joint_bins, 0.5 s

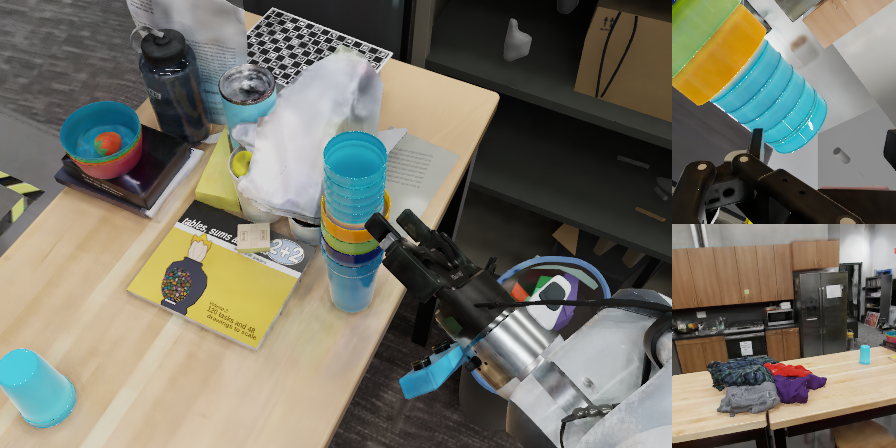R joints -102 9 18 -136 123 99 -108, 580 264 301, 46 87 19, -69 22 69, 88. Camera 145 159 910, 54 20 -82, 35 -94 0

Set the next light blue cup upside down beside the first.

128 154 122 155 112 103 73 255
